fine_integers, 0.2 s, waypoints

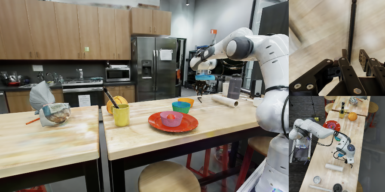R 603 -407 52, 4 -6 -100, 73 69 -1, 26. Camera -40 654 330, 78 -58 -24, -60 -80 -1
60265,-40683,5188,12198,28267,-530,2595

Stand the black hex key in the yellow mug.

62157,-42588,2213,12187,28287,-510,2570
